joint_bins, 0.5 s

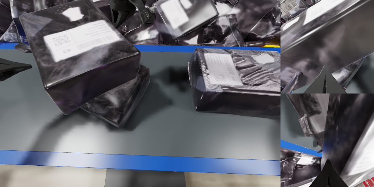R joints -98 8 98 -81 56 23 -59, 578 109 253, -5 43 -90, -65 67 36, 0. L joints -24 -72 26 106 33 -56 8, 437 336 223, 49 -78 -39, -84 -30 -45, 0. Torso joints 12. Base. Camera 217 26 469, 50 2 -87, 2 -100 -1

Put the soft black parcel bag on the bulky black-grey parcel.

132 126 130 160 141 72 103 0 114 146 136 160 148 160 84 0 128 128 128 128
